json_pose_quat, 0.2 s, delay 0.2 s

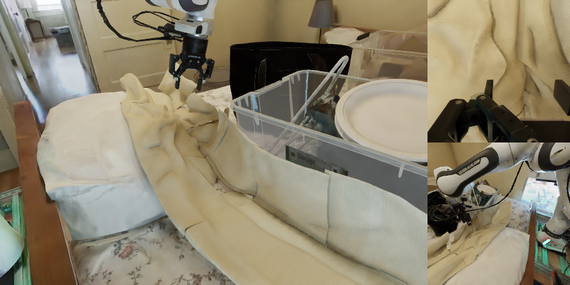R 601 262 224, -25 4 -97, 95 -17 -25, 70. Camera 203 -541 546, 44 73 -51, 84 -54 -4
{"arm": {"position": [0.601, 0.262, 0.224], "rotation": [0.097, -0.759, -0.638, 0.081], "gripper": 0.070}}

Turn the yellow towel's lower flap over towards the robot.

{"arm": {"position": [0.573, 0.265, 0.193], "rotation": [0.093, -0.776, -0.619, 0.077], "gripper": 0.063}}
